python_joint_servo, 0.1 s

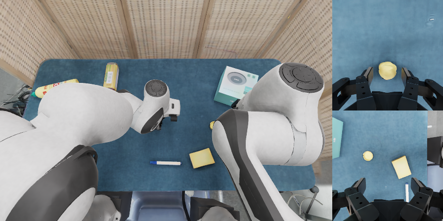R joints 2 -37 2 -155 2 117 49, 335 -220 286, -1 0 -100, -100 2 1, 80. L joints -22 17 -4 -142 3 159 13, 420 39 40, -1 0 -100, -100 -6 1, 51. Camera 162 -13 867, 35 3 -93, 9 -100 1
right.servo_j([0.038, -0.653, 0.043, -2.710, 0.037, 2.044, 0.862])
right.gripper.move(0.080)
left.servo_j([-0.385, 0.299, -0.070, -2.481, 0.050, 2.767, 0.224])
left.gripper.move(0.051)

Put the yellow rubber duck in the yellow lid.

right.servo_j([0.045, -0.631, 0.059, -2.711, 0.049, 2.066, 0.876])
right.gripper.move(0.075)
left.servo_j([-0.382, 0.265, -0.074, -2.487, 0.042, 2.739, 0.229])
